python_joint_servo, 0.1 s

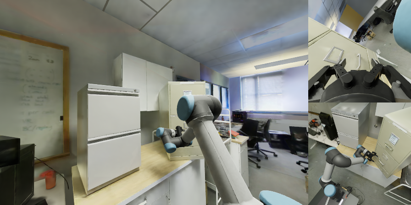R joints -198 -57 100 -169 -162 114, 586 -290 260, -11 -96 -25, -45 27 -85, 85. Camera -33 511 543, 81 -59 3, -59 -81 -2
arm.servo_j([-3.448, -0.990, 1.741, -2.957, -2.824, 1.982])
arm.gripper.move(0.085)

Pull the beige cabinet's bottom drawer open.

arm.servo_j([-3.491, -0.941, 1.717, -3.064, -2.793, 1.888])
arm.gripper.move(0.045)
